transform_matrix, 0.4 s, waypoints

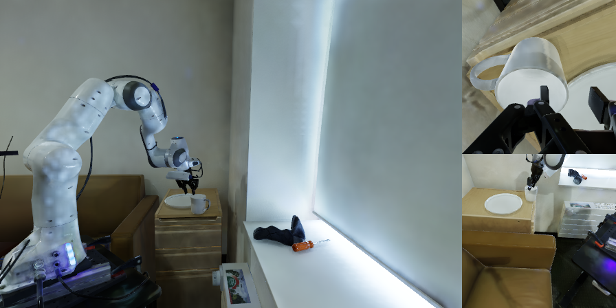R 673 136 463, 30 9 -95, -30 95 -1, 43. Camera -209 -852 852, 78 61 -12, 61 -79 0
matrix: -0.903 -0.303 0.305 0.673 -0.289 0.953 0.091 0.136 -0.318 -0.006 -0.948 0.463; gripper: 0.043

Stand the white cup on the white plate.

matrix: -0.896 -0.303 0.324 0.697 -0.285 0.953 0.103 0.144 -0.340 0.000 -0.940 0.421; gripper: 0.044
